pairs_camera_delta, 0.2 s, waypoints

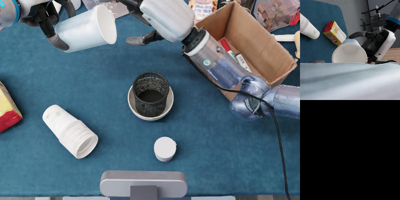R -61 -153 666, -91 19 38, -41 -59 -69, 94, tips -19 74 135, -30 158 143, -34 76 91, -46 75 79, -60 76 58. L -168 -135 705, 62 54 57, 10 -78 62, 64, tips 5 86 126, 19 145 140, 25 79 87, 42 76 78, 55 79 64. Camera 859, 1 -42 -91

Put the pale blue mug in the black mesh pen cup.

R: position x=+0 y=+0 z=+0 grip=+7 thumb thumb_x=+0 thumb_y=+0 thumb_z=+0 index index_x=+0 index_y=-1 index_z=+0 | L: position x=+0 y=+0 z=+0 rotation rx=-0.1 ry=-0.2 rz=+0.0 grip=-46 index index_x=+0 index_y=+1 index_z=+0
